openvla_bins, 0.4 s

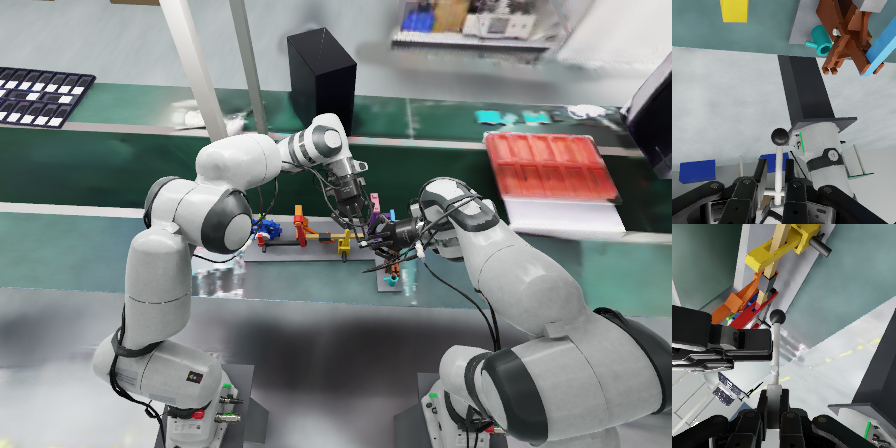R 76 53 1025, -82 21 53, 30 95 8, 13. L 72 34 1075, 30 95 10, 95 -29 -4, 19. Camera 1185, 2 -53 -85

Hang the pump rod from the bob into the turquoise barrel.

133 130 128 128 128 128 1 109 114 117 135 134 119 94
